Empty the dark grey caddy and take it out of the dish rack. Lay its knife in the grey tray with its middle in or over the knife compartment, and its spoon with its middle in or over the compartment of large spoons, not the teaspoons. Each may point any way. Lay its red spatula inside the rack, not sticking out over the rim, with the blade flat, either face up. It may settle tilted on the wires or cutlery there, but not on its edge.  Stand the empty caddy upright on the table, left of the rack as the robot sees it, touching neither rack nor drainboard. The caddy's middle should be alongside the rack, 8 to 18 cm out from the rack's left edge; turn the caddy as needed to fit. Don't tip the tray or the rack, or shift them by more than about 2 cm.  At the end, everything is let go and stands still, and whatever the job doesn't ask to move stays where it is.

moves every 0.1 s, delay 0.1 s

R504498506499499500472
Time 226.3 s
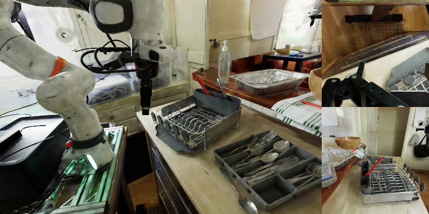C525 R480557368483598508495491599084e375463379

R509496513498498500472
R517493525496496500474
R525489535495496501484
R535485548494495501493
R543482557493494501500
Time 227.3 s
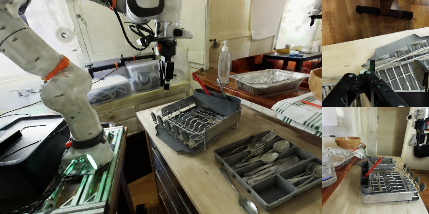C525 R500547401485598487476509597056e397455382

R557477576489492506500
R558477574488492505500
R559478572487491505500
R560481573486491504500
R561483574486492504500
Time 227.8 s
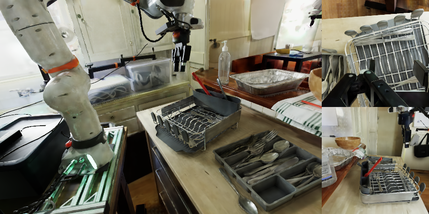C525 R518540429485595473462519591056e425455391

R562491575487492504500
R563498576487492504500
R558512569488494503500
R552525562490495503500
R543531549492497502500
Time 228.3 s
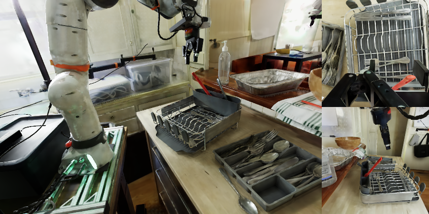C525 R536541455487590458450531581056e453467406

R535530538493499502500
R526521527495500501500
R520513519496501500500
R514503511497501499500
R510496506498501499500
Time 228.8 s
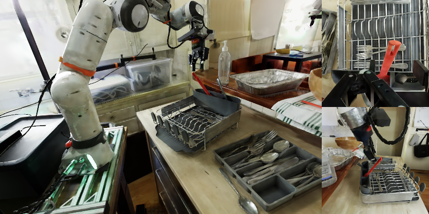C525 R544552466486587453446533577056e467481417

R507493502498501499500
R505492500
R504493499498501499500
R503495499
R503497499
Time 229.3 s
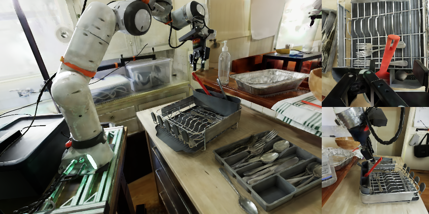C525 R545551466486587453447534578056e468484419

R502499500
hold
hold
hold
hold
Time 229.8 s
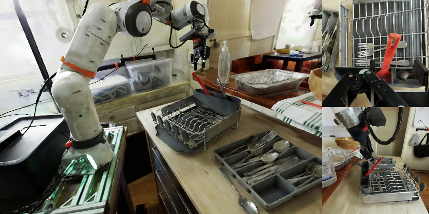C525 R546551466487587452447535577056e469485420

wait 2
R500505498
R502511497
R504521495
R506530493
R509541491
R510549489
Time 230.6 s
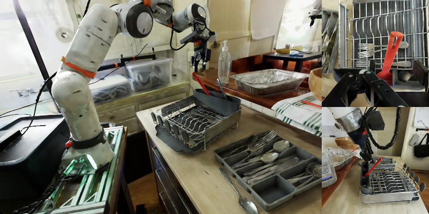C525 R547556465486586451447535577056e470486420

R508551486
R504550483
R500542483
R496534483
R495524486
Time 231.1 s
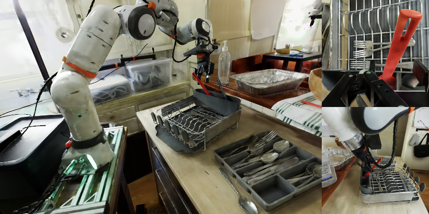C525 R550573460485586451447535577056e472488418

R494517488501500497500
R494508491501500497500
R495503494501500497500
R495500496501500497500
R496499496502500497500
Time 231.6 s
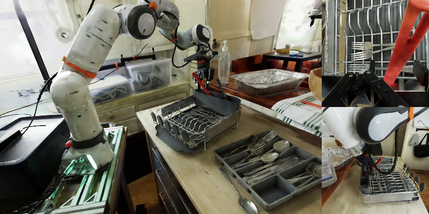C525 R549578458485585450447536577056e472487417

R496500496502500497460
R496500496502500498460
R495500495501500499460
R493502495500500500460
R493504497500500501465
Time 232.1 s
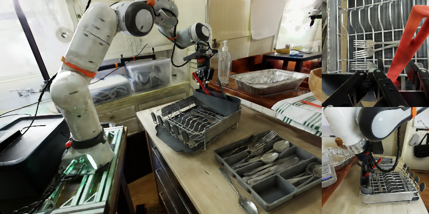C525 R550576457488587452448536578026e471484416

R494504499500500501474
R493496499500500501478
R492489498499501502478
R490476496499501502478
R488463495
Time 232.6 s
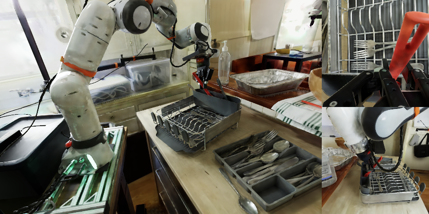C525 R549575457489587452448536578022e469481414

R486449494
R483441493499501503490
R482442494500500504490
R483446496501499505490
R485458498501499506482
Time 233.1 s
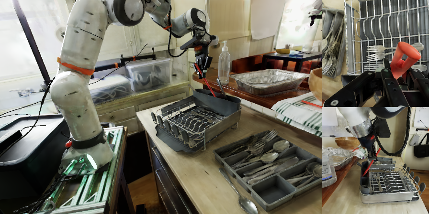C525 R546555454491587451450538578017e464475412

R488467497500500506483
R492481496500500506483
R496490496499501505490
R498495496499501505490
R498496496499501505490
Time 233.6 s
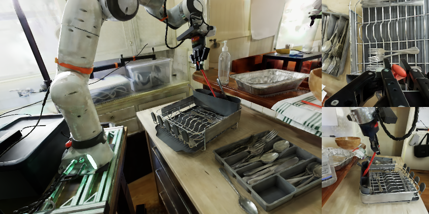C525 R544548454491587452449537577017e461472411

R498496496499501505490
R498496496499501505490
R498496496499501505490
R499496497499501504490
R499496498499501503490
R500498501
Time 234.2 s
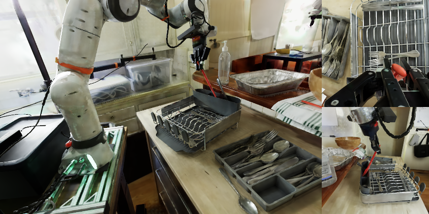C525 R543547452487586451449537578017e461473411

R500501506
R500504508
R500504508
R501504507
R501503505
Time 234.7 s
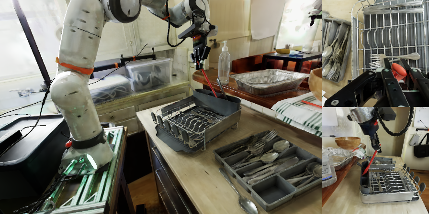C525 R543547453486586451448536577017e462474411

R502501503
R503500502
R503500501
R503500501
R502500501
R502501501
hold
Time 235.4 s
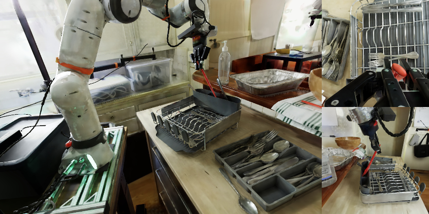C525 R543547454487586451448536577017e462474412

hold
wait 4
R499503499499497500490
R499505499498495499490
R498509500495490498490
R497513499493486497490
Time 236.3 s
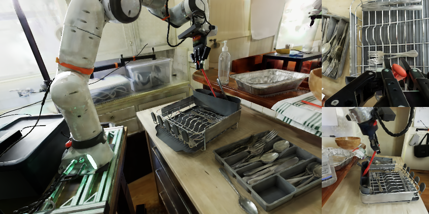C525 R544547454489587452446535576016e462474412

R495516499490482496490
R494517497488479496490
R494515495487478495490
R494513494487478495490
R494509492487478494490
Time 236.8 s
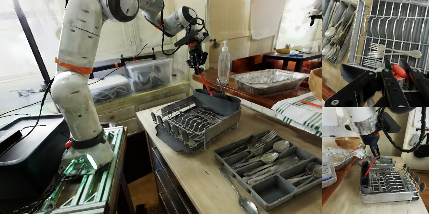C525 R543556457504582443431543558016e459472413

R494505491487478494490
R495502490488480494490
R495500490488482494490
R497497490490485495490
R498498491492488496490
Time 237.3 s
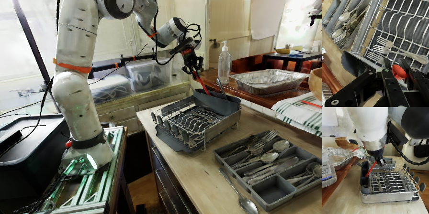C525 R542560458522575438423552536016e455470413

R499497491494492497490
R500497492495495498490
R500496492496497498540
R500496493496498498540
R500496493497498498539
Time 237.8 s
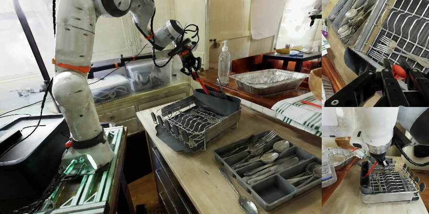C525 R541561458526574437421554530025e453468413

R501494493497498498531
R501493494497499498522
R501494496498499498513
R500495497499500499505
R499497498
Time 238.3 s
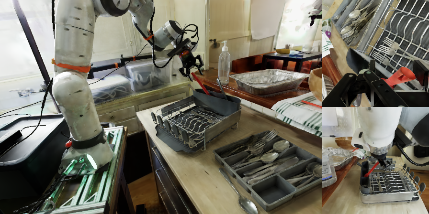C525 R542560456528572436422556528056e452468412

hold
hold
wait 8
R500503501501503500500
R501505501502505501500
R502509502503509501500
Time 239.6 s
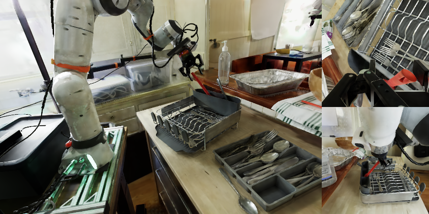C525 R542559455528571436422556528056e453468412

R503513504505513502500
R504518507508518503500
R506522508510522504500
R508525509511525504500
R510526510512527504500
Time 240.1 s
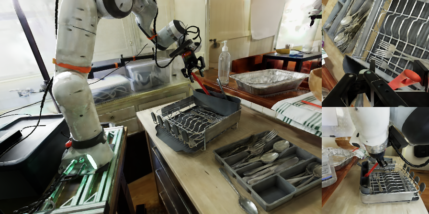C525 R542563455516576437427552544056e457471414

R510527511512527504500
R510527511512528504500
R509525511511526504500
R509523511511525504500
R508519511510521504500
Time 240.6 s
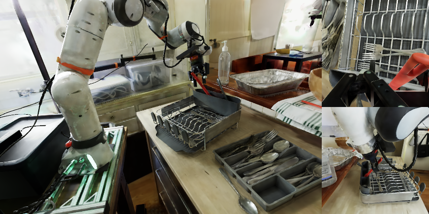C525 R545572455496584445442542569056e464478415

R506516511508519503500
R505512510507515503500
R503510509505513502500
R502507508504510502500
R501505507503507502500
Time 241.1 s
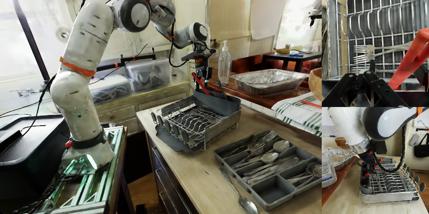C525 R547576456487587452451536579056e469482415

R500503507503506502500
R500503506502505502500
R500502506502505501460
R500502505502505501460
R500502505502504501460
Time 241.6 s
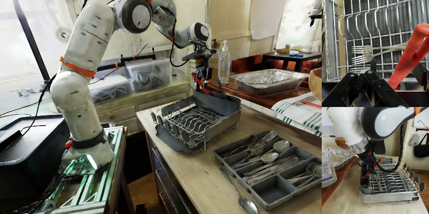C525 R547576457485587453453535581044e470483415

R500501503501503501460
R500500502501501501465
R499498501500500500474
R498491500500500500479
R497484499500500500479
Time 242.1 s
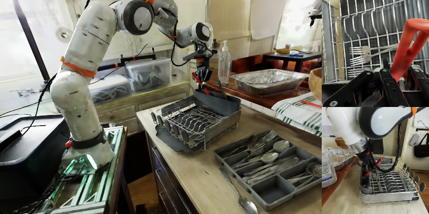C525 R547576458483587455455534583021e470483415

R495471498500500500479
R493461496
R490447493
R488438491
R488437490
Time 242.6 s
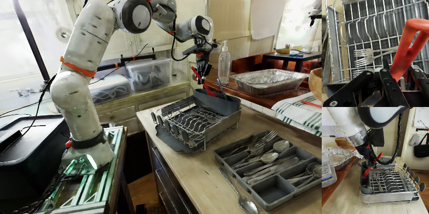C525 R546564457481587455457534584021e468481414

R488441490501497500490
R490453491501496500490
R492464492500496500490
R494478493500496500490
R496488494500496501490
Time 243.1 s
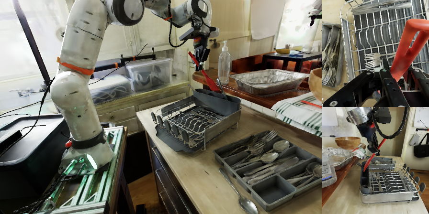C525 R543548456482588455458534584021e464476412

R497494495500496501490
R497496495500497501490
R498496496500497501490
R498496496500497501490
R498496496
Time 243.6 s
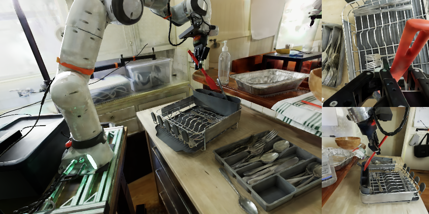C525 R543547455482588455456534583021e464475412

R498496496
R498497496
R498498497
R498500497
R499501498
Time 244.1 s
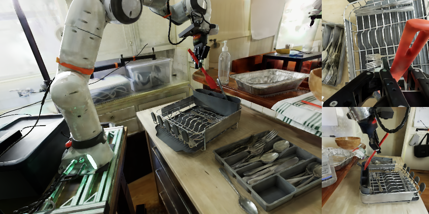C525 R542546455482588455455534583021e463475412

R499502500
hold
R501501502
R501501502
R502500502
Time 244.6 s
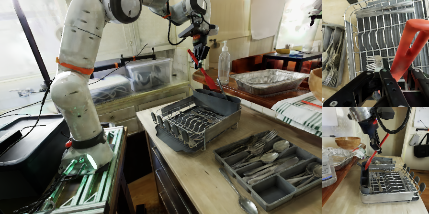C525 R542546454482587454455534583021e463474411

R502500501
R502500501
R502500501
R502501501
R502501502
R501501501
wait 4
R498502498500502497490
R495503496500505495490
R491505493500509492490
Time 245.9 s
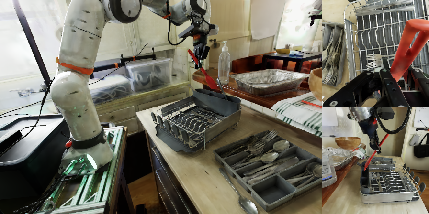C525 R542547454484588455456534583021e461473411

R486505489500513489490
R481508485500517485490
R476510481500520482490
R472513476501523479490
R468515473501526478490
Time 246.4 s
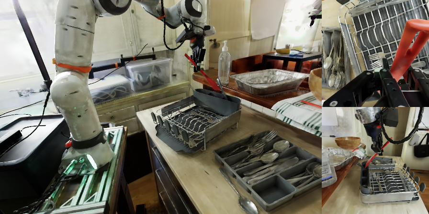C525 R539550452491591459479539590021e453466406

R466517471501527476490
R465519470501528476490
R465522470501527475490
R467523470500527474490
R469525469499526473490
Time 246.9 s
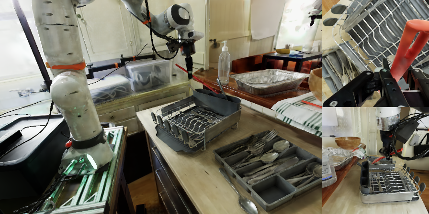C525 R528559444503593463523536591021e438458398

R471527470498526473490
R472531471498526473490
R473534473498525473490
R474538475498525473490
R475540476499525473490
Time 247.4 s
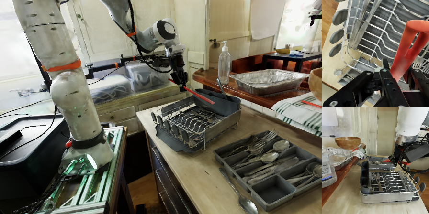C525 R518572434516590459562523575021e428454394

R476545478499524474490
R478548479499522474490
R485552485499516480490
R492557491499511485490
R500554498500506491490
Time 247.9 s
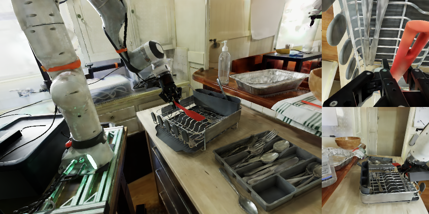C525 R508591426527583452584504554021e430455395

R505551503500503495490
R509542505
R511534506
R513526507
R514521508
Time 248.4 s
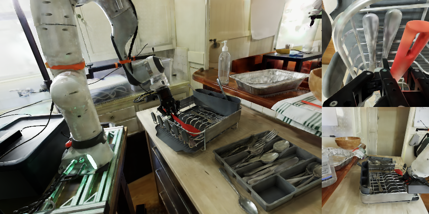C525 R506606424527583451586501550021e440458400

R514514508499498498490
R513509508500497498490
R513505508500497498490
R512503507500498498490
R512502506500498498490
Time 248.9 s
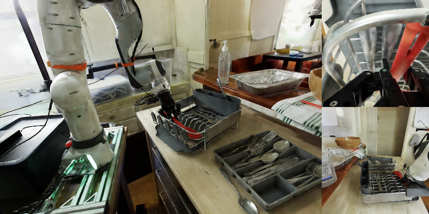C525 R506609425527583451586502551021e444460402

R512502506500498498490
R510503505
R506503504
R502502503
R500501503
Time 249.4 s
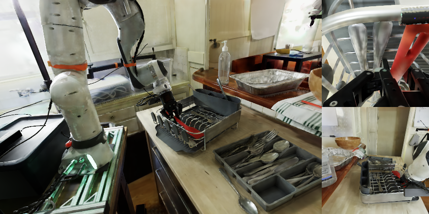C525 R509610426529582451585500552021e446461402

hold
R499498500
R499498499
R499498498
R499498498
R499498498
R499498498
R499498498
R499498498
R499498498
R499498498
R499498498
R499498498
R499498498
R499499498
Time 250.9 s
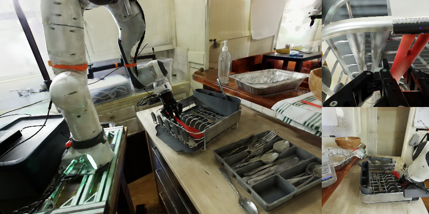C525 R509610427530582452585500552021e446461402

hold
hold
hold
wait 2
R500500500499500500514
R500499500499500500512
